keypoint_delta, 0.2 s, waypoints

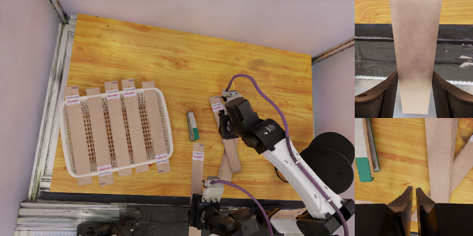R 310 720 61, -5 96 27, 99 0 17, 4. L 205 717 -227, -7 98 17, 99 8 -10, 43. Camera 827, 19 97 14, 98 -19 0

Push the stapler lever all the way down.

R477499482494498504503498505 L533527486451494515536501501
